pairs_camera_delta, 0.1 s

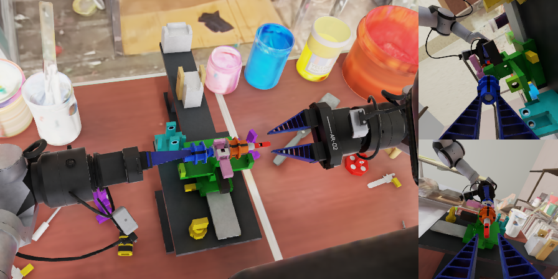R 119 4 753, -96 14 -23, -18 -97 18, 32. L -43 27 714, 96 -13 27, -25 11 96, 23. Camera 856, 14 -53 -83

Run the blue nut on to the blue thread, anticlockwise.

R: position x=-13 y=+4 z=-2 rotation rx=+4.0 ry=-2.2 rz=+1.9 grip=+1 | L: grip=-23
